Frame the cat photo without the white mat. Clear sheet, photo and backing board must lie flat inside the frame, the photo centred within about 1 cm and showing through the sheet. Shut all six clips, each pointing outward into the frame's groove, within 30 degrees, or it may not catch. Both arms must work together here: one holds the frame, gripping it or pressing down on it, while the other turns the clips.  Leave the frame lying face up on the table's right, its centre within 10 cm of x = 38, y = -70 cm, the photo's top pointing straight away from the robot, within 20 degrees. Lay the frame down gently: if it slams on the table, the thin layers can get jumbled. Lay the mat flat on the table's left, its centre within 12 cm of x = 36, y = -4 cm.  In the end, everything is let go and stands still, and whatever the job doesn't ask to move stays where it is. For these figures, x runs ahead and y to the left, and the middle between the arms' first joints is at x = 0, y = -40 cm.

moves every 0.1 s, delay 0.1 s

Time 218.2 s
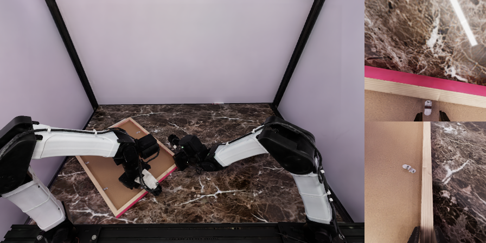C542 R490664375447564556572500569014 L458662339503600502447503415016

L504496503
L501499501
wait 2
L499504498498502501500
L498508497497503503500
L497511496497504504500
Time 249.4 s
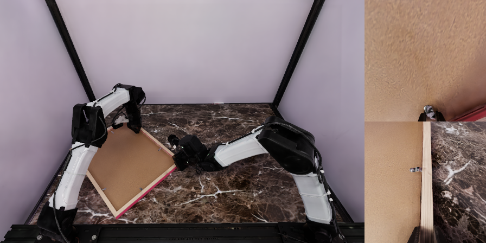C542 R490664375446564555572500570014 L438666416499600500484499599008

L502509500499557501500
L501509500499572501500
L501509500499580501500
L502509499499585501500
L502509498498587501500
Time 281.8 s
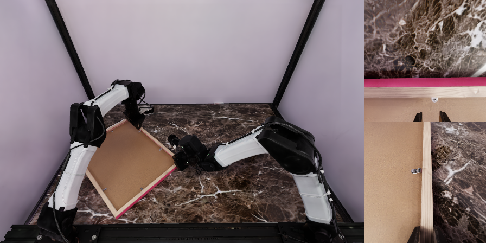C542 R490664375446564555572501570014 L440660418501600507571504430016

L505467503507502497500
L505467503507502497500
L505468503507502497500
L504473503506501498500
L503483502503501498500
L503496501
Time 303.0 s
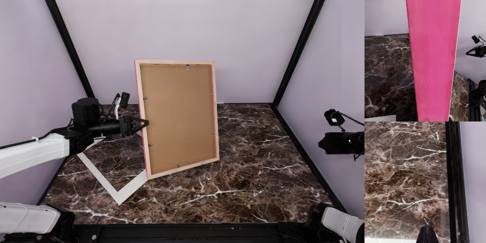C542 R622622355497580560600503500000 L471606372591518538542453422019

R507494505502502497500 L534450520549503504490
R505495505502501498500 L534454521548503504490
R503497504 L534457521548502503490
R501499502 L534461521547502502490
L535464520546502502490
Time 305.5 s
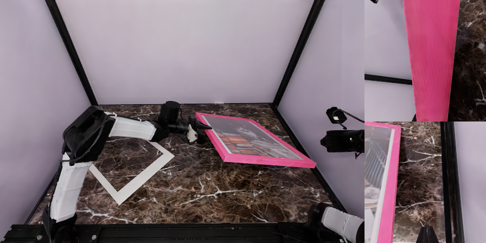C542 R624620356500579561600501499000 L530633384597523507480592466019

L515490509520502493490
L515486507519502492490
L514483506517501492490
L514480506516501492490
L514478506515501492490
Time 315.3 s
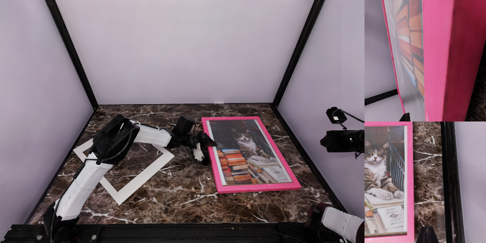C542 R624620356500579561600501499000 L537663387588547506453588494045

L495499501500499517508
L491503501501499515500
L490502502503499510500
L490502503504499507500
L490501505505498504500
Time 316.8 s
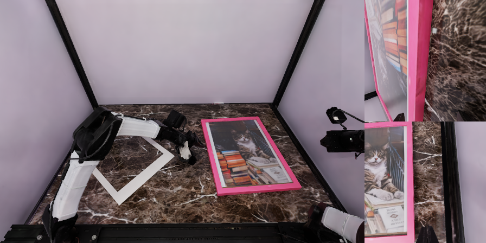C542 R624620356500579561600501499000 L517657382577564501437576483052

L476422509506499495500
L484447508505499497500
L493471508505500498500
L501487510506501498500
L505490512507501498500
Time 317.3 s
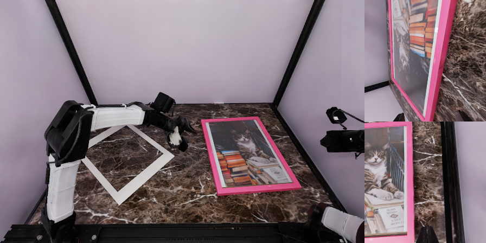C542 R624620356500579561600501499000 L509640381578563502438576480052

L506488514508501497500
L507487515509501496500
L507488515508500496500
L505493512507500497500
L503498510505499498500
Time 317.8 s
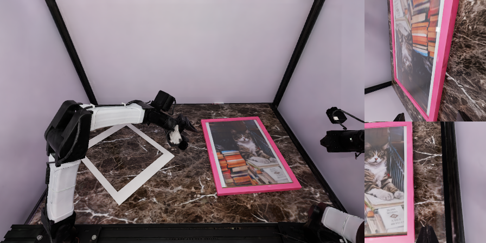C542 R624620356500579561600501499000 L511637383579561504440579485052

L502501507
L501503505
L500505503
L499505502
L499503501
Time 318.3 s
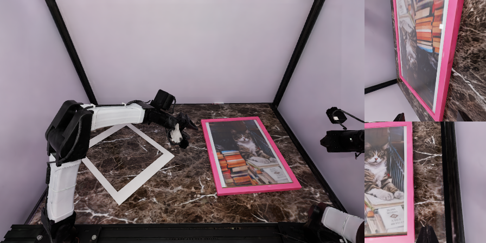C542 R624620356500579561600501499000 L511637384580559505441580487052

L499502500
hold
hold
hold
hold
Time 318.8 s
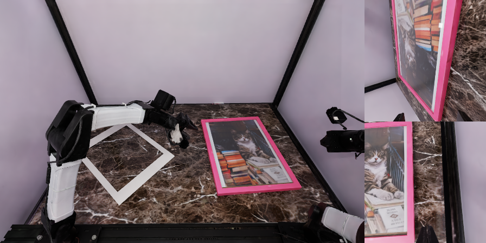C542 R624620356500579561600501499000 L511637385580560506441580487052

hold
R500500500500500500540
R500500501500500500540
R500500500500500500535
R500500500500500500506
hold
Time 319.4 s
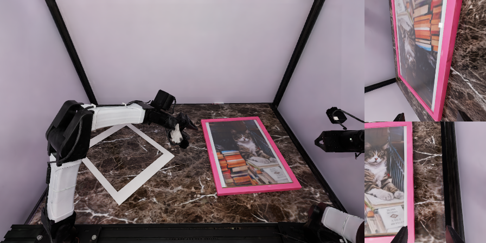C542 R624620356500579561600501499044 L511637385580560506441580487052

hold
hold
hold
hold
hold
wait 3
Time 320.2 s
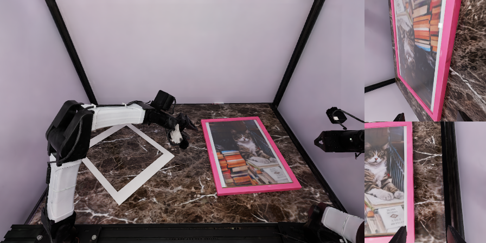C542 R624620356500579561600501499044 L511638385580560506441579487052

hold
hold
hold
hold
hold
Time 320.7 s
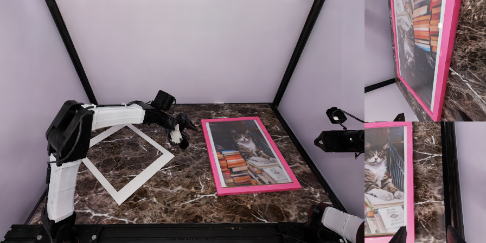C542 R624620356500579561600501499044 L511638385579560506441579487052

hold
hold
hold
hold
hold
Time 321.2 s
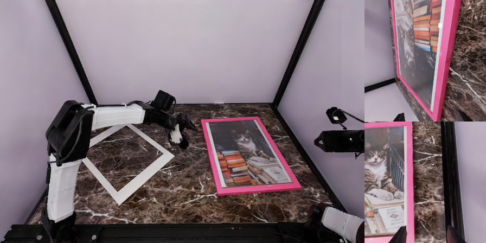C542 R624620356500579561600501499044 L511638385579560506441579487052

done
